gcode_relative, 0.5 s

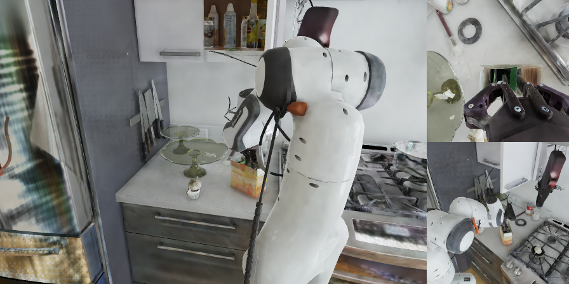R 573 -103 133, 37 -18 -91, -83 -50 -24, 25. Camera -383 252 631, 91 -19 -38, -21 -98 0

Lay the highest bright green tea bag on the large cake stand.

G91 G1 X6.1 Y3.5 Z3.4 A0.0 B-0.2 C-0.2 S26.0
